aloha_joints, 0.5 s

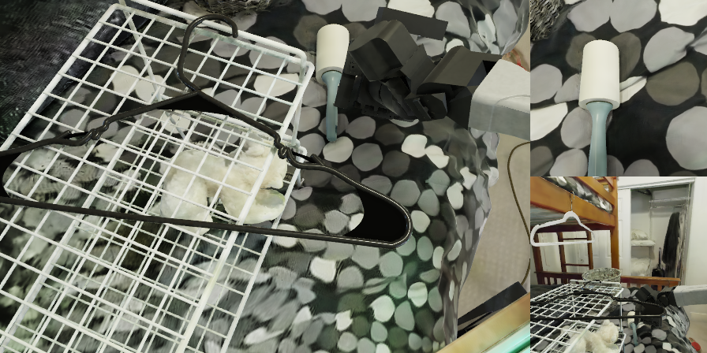R joints 22 124 106 -36 30 51, 518 150 411, 65 -27 -71, -55 -81 -20, 74. Camera 209 503 1074, 37 -20 -91, -48 -88 0
[0.383, 2.172, 1.851, -0.630, 0.519, 0.891, 1.00]

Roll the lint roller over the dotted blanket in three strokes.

done
